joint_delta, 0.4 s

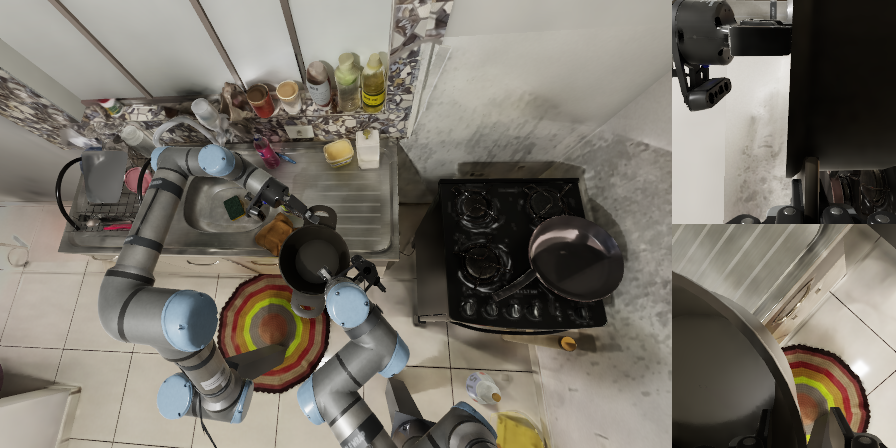R joints -36 -84 -107 -64 90 89, 410 -29 252, 16 21 -97, -55 -79 -26, 40. L joints -82 -123 -65 -156 29 -104, 569 71 304, -34 -93 -13, 4 12 -99, 9. Camera 349 -131 1118, 26 16 -95, 24 -97 -10

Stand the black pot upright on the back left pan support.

R501500503496500501460 L500500500500500500492
